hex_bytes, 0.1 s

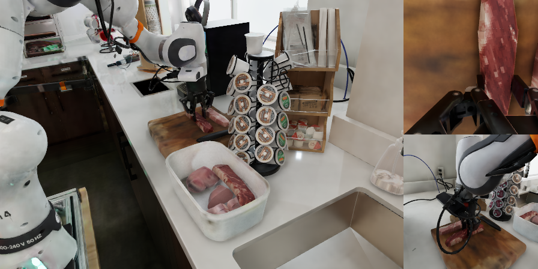R -47 461 936, 0 100 0, 90 0 44, 39. Camera 512, -4 50 87, 100 8 0

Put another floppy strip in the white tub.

7EC7D66FE800800800FFE
